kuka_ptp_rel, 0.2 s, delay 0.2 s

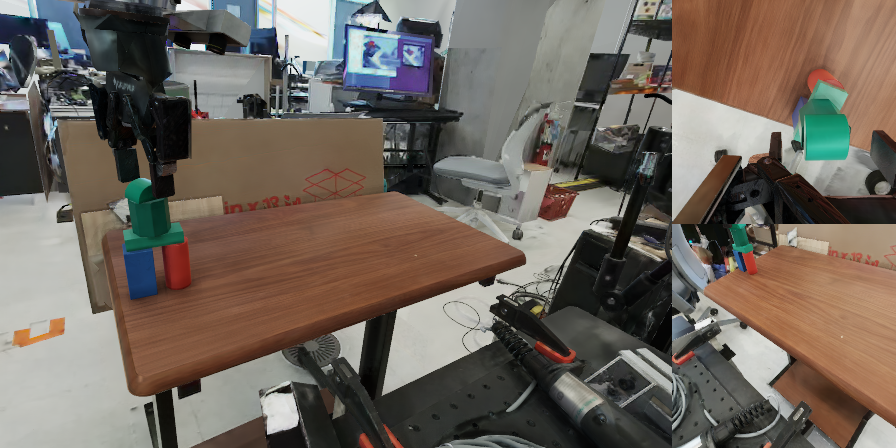R joints 3 26 25 -109 -14 132 -77, 563 279 132, -1 0 -100, -92 -38 1, 67. Camera 115 314 275, 77 -49 -40, -51 -86 8

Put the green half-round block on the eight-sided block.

GRIP(66.1)
